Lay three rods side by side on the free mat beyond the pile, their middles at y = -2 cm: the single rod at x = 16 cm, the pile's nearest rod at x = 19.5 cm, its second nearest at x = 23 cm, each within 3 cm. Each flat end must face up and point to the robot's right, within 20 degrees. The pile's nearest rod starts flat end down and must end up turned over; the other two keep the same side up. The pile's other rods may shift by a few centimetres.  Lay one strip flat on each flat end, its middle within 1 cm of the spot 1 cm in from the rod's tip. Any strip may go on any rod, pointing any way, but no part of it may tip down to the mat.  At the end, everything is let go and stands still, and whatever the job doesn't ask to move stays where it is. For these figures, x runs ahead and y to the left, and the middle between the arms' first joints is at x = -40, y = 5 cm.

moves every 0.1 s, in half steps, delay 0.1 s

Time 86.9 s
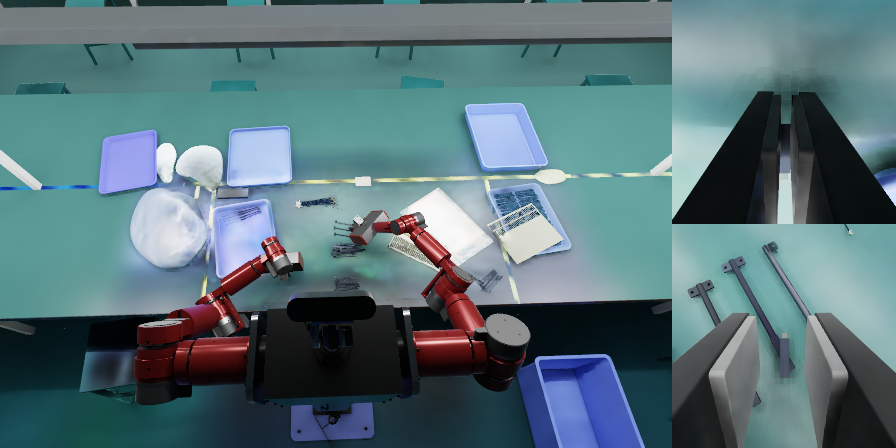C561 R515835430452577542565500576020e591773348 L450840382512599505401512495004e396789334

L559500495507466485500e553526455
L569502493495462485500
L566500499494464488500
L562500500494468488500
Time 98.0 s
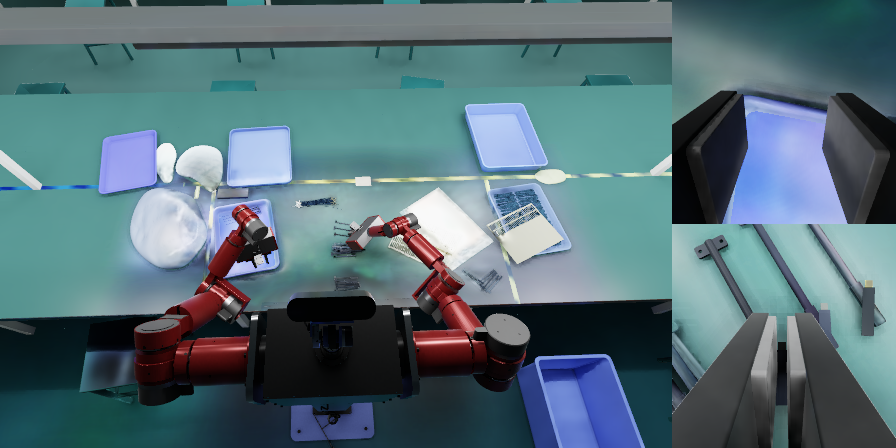C561 R514841425458583537565500576009e585774347 L427814382506598483407500463035e396779343

hold
hold
hold
hold
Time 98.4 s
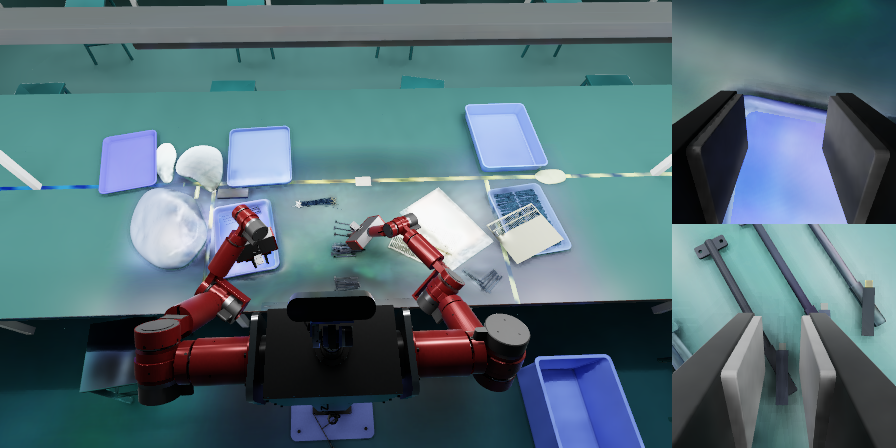C561 R514841425458583537565500576015e585774347 L427814382506598483407500463035e396779343

hold
R503486497500500500505
R505474495500500500505
R511474496
R514476493
R509486496
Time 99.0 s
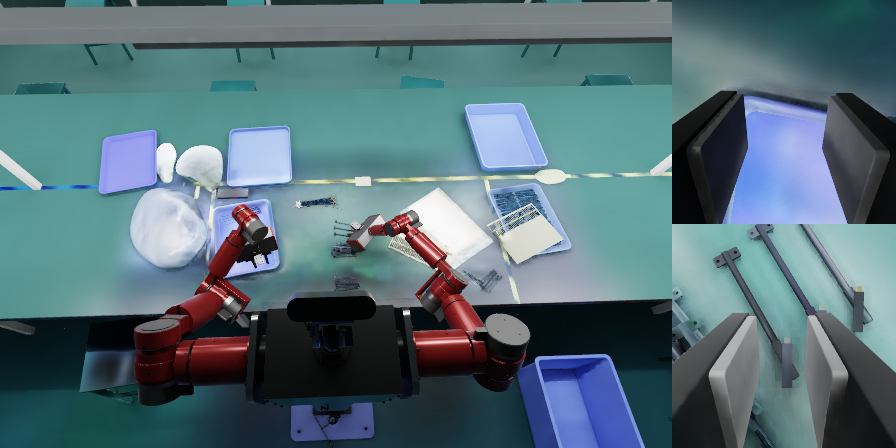C561 R515837424457583536565500576020e588774348 L427814382506598483407500463035e396779343

R504498501
hold
hold
hold
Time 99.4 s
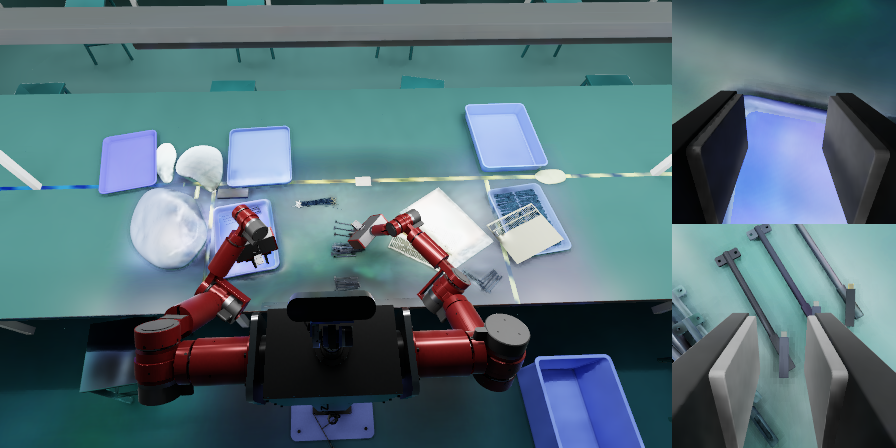C561 R515836423458583537565500576020e590774348 L427814382506598483407500463035e396779343

hold
R502484500500500500540
R502470500500500500540
R510450509500496500540
R518438512500494500521
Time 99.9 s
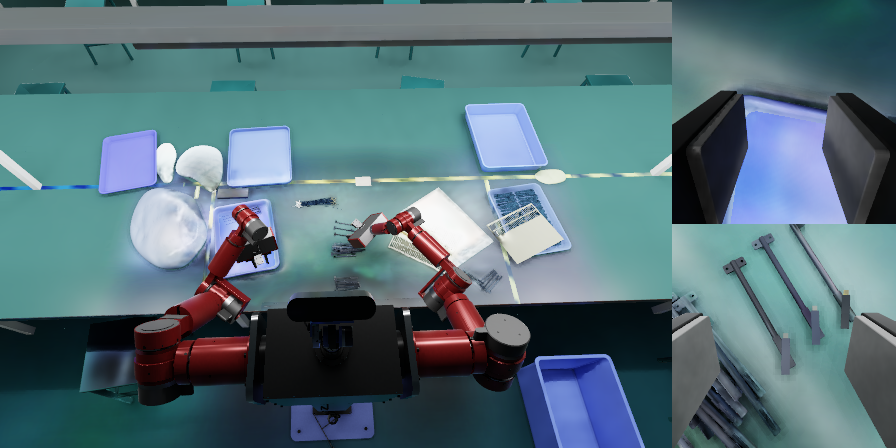C561 R516831423457583536565500576064e591773349 L427814382506598483407500463035e396779343

R518450512500496500506
R514468509
R507486506
R502496502e495506497
